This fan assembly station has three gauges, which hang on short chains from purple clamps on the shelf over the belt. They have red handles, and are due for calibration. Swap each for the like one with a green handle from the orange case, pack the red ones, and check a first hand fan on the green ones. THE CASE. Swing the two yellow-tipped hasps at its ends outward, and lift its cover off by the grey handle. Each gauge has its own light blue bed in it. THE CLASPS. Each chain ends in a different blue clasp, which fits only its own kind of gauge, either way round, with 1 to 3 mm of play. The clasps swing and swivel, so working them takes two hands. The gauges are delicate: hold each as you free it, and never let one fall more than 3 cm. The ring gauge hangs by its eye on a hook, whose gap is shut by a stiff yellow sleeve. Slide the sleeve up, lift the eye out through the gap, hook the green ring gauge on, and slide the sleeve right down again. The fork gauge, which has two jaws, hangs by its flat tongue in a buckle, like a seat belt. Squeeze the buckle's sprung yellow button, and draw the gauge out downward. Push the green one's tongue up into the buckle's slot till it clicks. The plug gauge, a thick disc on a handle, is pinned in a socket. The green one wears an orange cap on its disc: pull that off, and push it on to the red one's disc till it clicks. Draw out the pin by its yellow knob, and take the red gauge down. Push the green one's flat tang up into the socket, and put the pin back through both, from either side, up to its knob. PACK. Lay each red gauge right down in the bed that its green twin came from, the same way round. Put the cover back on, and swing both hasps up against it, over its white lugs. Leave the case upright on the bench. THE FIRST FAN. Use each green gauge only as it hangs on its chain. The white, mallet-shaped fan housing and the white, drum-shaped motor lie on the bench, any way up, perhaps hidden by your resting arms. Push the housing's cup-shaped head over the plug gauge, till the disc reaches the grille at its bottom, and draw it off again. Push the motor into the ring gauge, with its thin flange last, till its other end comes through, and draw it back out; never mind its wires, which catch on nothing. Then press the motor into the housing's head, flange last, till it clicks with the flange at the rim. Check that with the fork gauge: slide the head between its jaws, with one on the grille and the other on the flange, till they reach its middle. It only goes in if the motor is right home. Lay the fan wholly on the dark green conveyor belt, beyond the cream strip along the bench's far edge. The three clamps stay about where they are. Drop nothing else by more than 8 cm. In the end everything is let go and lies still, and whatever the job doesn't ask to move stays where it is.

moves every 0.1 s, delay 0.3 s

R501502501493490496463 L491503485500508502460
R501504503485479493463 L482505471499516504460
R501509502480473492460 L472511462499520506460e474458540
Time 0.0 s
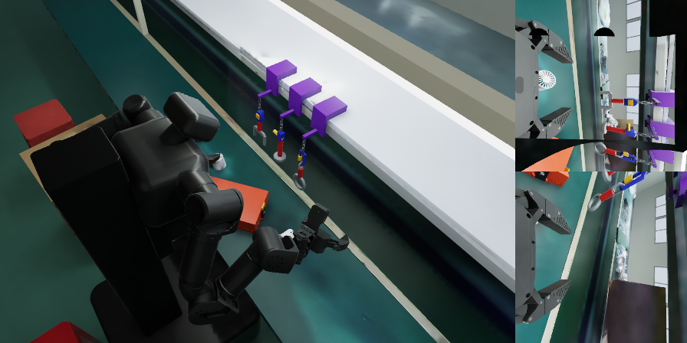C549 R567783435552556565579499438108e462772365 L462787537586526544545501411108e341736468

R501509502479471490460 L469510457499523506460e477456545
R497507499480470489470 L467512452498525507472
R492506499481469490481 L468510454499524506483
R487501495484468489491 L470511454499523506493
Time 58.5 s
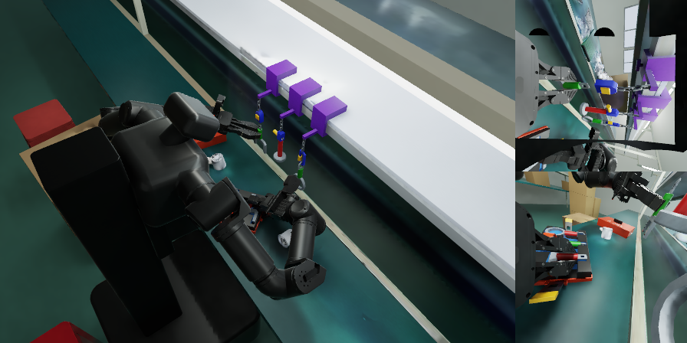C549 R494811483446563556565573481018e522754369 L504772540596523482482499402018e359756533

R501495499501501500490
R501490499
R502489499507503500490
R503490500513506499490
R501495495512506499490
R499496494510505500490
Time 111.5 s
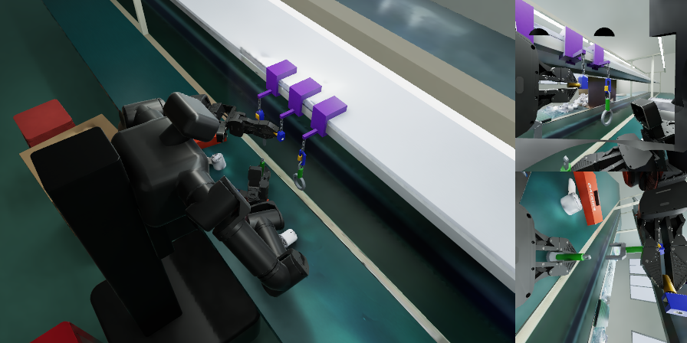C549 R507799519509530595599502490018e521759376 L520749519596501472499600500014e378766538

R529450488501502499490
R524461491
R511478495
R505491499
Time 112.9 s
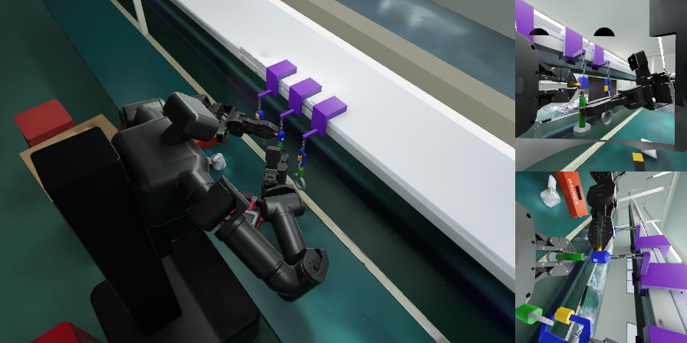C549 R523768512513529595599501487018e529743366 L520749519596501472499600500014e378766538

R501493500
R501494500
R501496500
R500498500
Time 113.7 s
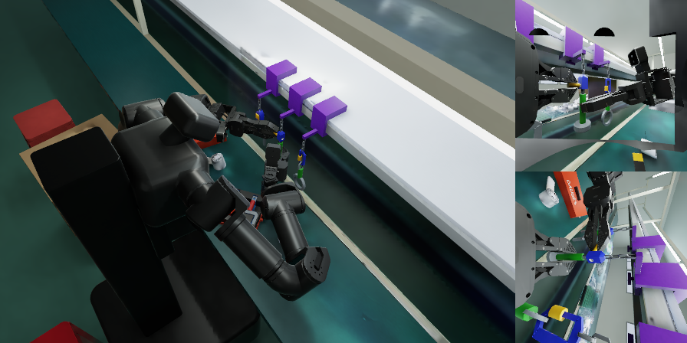C549 R523765512513529595599501486018e530742366 L520749519596501472499600500014e378766538

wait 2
L499500502
L498499504
L497500506
L497500506
L497500506
L497500506
L497500507
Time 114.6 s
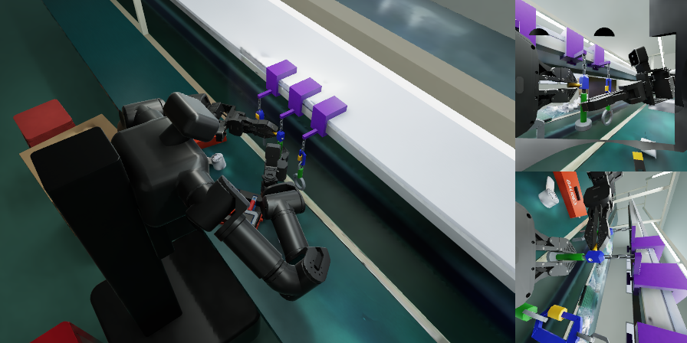C549 R523765512513529595599501486018e530742366 L519749520596501472499600500014e377765538

L498500506
R501498500 L499500504
R501495500 L500500502
R500494500
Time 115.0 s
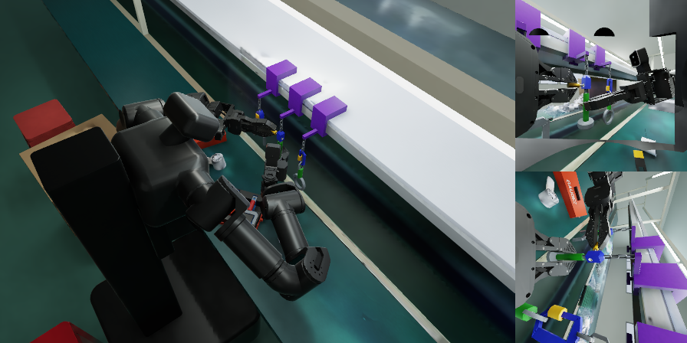C549 R523765512513529595599501486018e530742366 L518749521596501472499600500014e376764539

R499494500
R499494500
R499494500
R500497500
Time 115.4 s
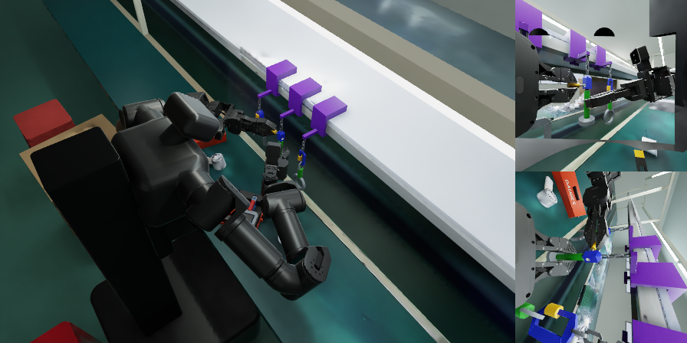C549 R523763512513529595599501486018e530741366 L518749522596501472499600500014e376764539

hold
hold
hold
hold
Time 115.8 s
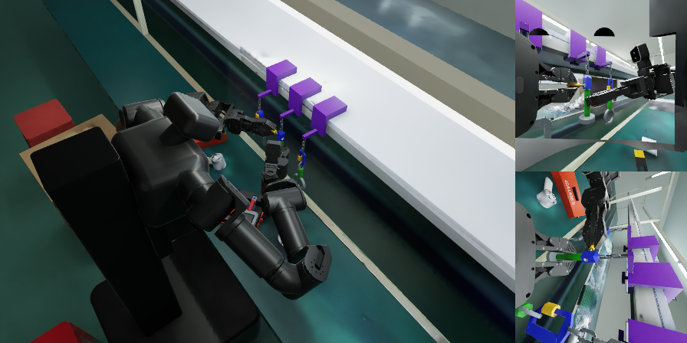C549 R523761512513529595599501486018e531740366 L518749522596501472499600500014e376764539

hold
L501499498
L503499495
L503500495
L503500494
L503500493
L503500494
L503500493
L503500492
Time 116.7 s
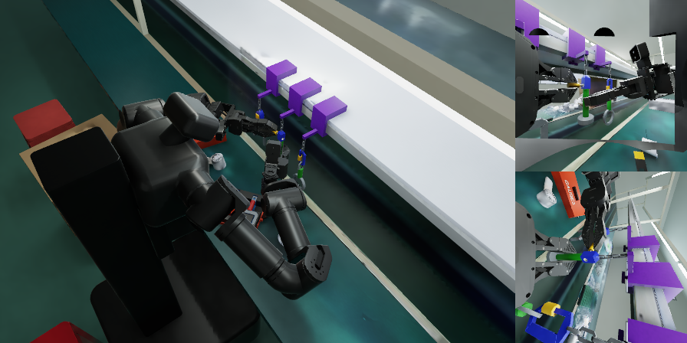C549 R523761512513530595599501486018e531740366 L519749521596501472499600500014e377765539

L502500494
L502500494
L503500492
L503500493
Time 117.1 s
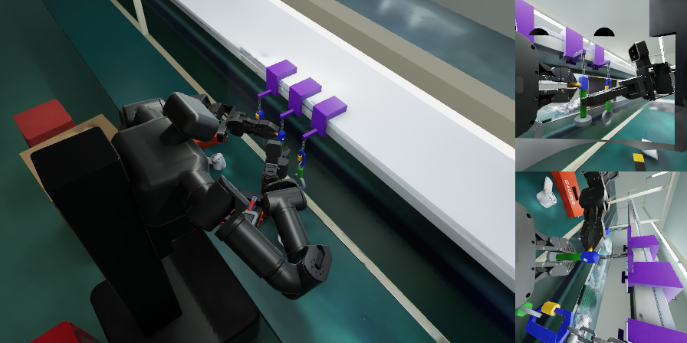C549 R523761512513530595599501486018e531740366 L520749519596501472499600500014e378766538

L501500495
R498500500 L500500496
R498500500 L500500496
R498500500 L500500496
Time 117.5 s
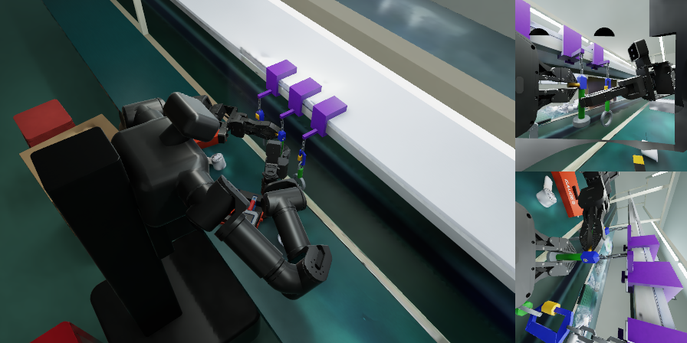C549 R524761512514530595599501486018e531740366 L521749518596501473499600500014e379767537

R497500500 L499500496
R497500500 L499500496
R497500500 L499500496
R497500500 L499500496
R497500500 L499500496499501500514
R497500500 L499500496499501500513
R498500500501499500518 L500500496500501500511
R501500500501500500518 L500500499
R502502499499500500515 L484500504499499500500
R503507498498500500507 L467500510
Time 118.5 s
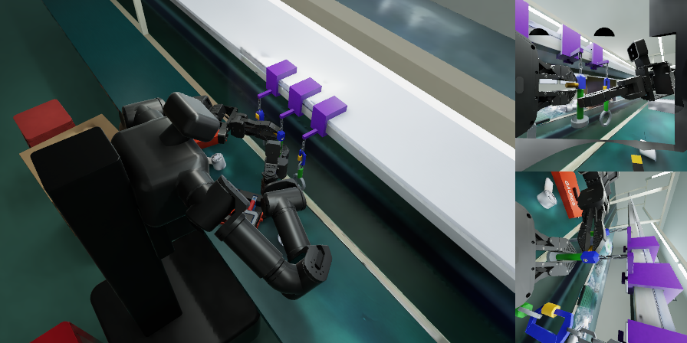C549 R523761512513529595599501487019e531740366 L521749517596501472499600500023e378766537

R500499483 L454510519492495504506
R497494466 L448519525485490508506
R492510459502497492489 L445526528481486510513
R489529458506493484489 L443527530478485511510
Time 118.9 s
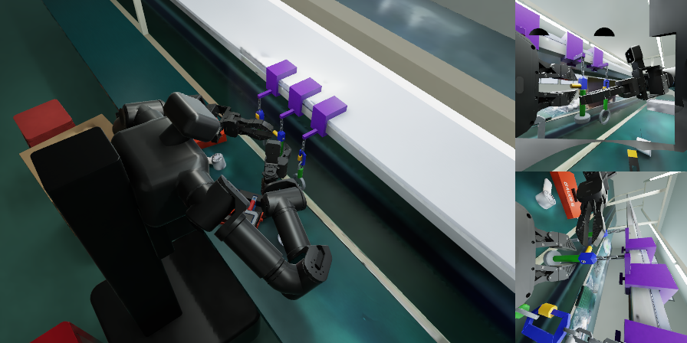C549 R523760511512528595599501487034e530739364 L512749519596500474499600496026e369763534

R484556457506490481468 L444528532477484511507
R486568458507489478473 L445528535478484510500
R487565460507486479483 L447528537477484509500
R488553463508483479500 L448529542477482509500
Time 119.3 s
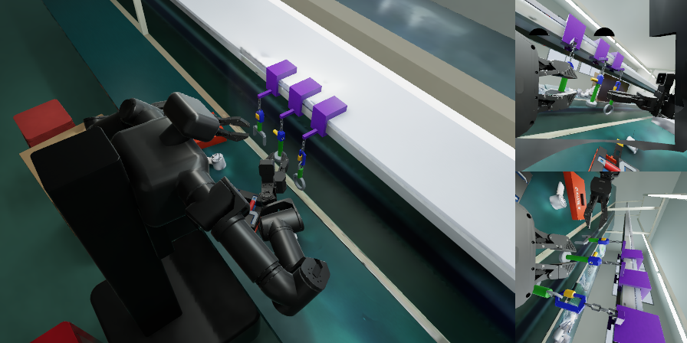C549 R520761497509515598598483493022e525730352 L490758531599507491490593465038e348754515

R494535468508482481500 L450528544477482508500
R496525472506480484500e496523512 L452528546476482506500
R500510476506479487500e501520516 L452529546476482505500
R503502479505479489500 L451530544477482504500
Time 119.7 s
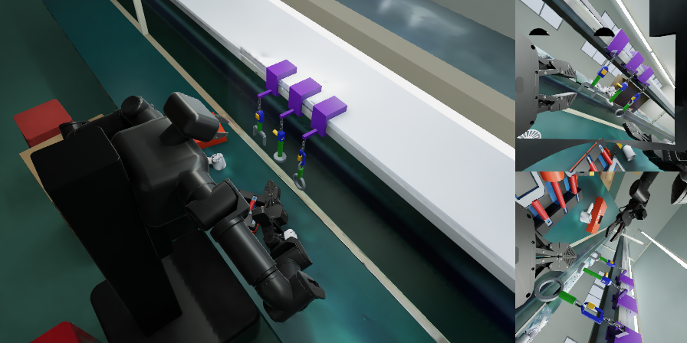C549 R513781481488500599587452510000e521737351 L469768546598519510493574433039e338743497

R506501483501478490500 L450531542476481503500
R508503486497478492500 L450532540475481502500
R511508490491479495500 L450533538476482501500
R513512493486480497500 L449534536476482500500
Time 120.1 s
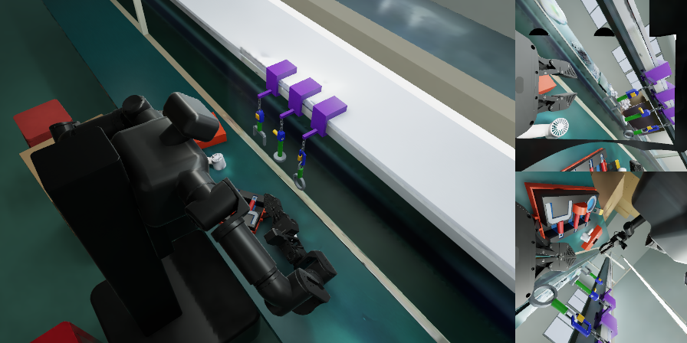C549 R510785470455497589570436533000e523744359 L449779563592530526511544411039e335737490

R514517495481482499500 L455530531479485500500e497493507
R514521497477484500500e517489522 L462525526483488500500e497494510
R515523499475485501500e513492519 L479514514491494501500
R516520501475487502500 L493505505498498501500
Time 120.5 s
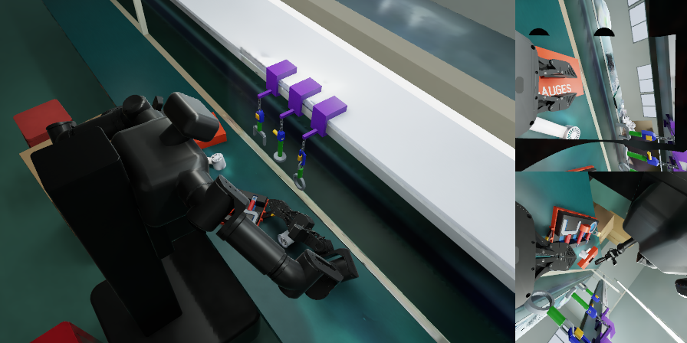C549 R514788466430511571552441561000e531743371 L429792578584541536535510407039e335735489

R517520502475488501500
R518520502475488501500
R517519503477489502500
R515517504479491501500
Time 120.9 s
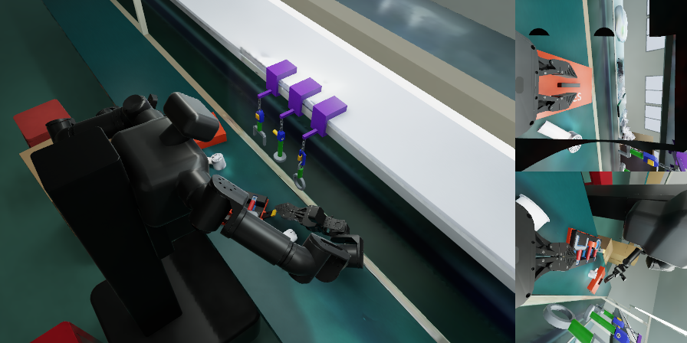C549 R521799464416534542535474590000e538740383 L421797583581546538542500409039e334734491

R508510502489495500500
R503502502
R501502498
hold
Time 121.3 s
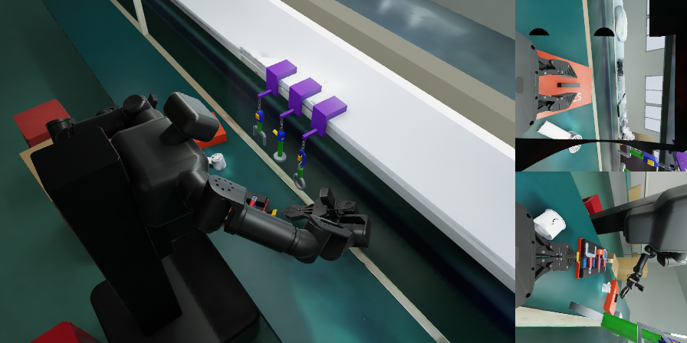C549 R526805465411541521523499597000e540740395 L422797583581546537542500409039e334734491

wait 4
L505508503
L511516505
L514519505500500501500
L514519505
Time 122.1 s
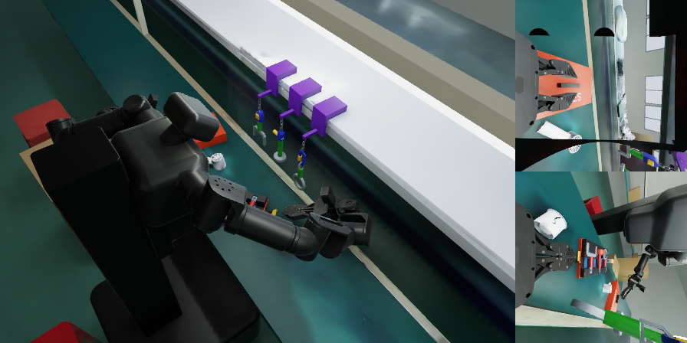C549 R527805465411541521523500597000e540740396 L422797583581546538542500409039e334735491

L509511502499500500460
L503503500499500500460
L500500500500500500471
L500500500501500500487
